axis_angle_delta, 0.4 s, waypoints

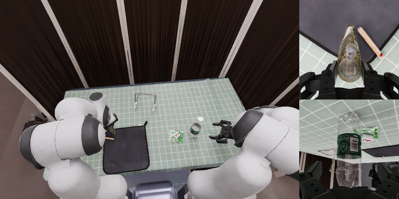R 338 -355 146, 38 78 -50, -90 44 1, 85. L 416 293 83, -4 0 -100, -64 77 2, 35. Camera -85 20 1101, 57 0 -82, -2 -100 -2

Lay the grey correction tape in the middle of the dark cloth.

right position: 0.0 0.0 0.0; rotation: -0.47 0.25 0.85 0.1; gripper: 8.5
left position: -7.3 -6.5 0.0; rotation: 0.01 -0.16 0.99 10.8; gripper: 0.0
